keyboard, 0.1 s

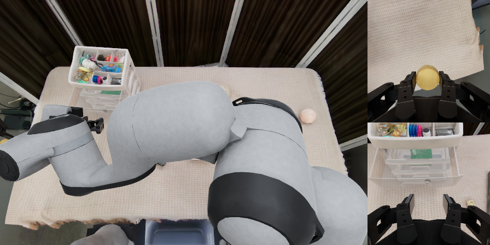R -324 634 263, 6 79 61, 99 1 -11, 47. L -550 573 161, 0 100 -1, -27 -1 -96, 37. Camera 845, -1 93 37, 100 1 0

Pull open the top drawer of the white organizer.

R> d20 r8 s2 k1 L> d16 f2 w14 e7 x37
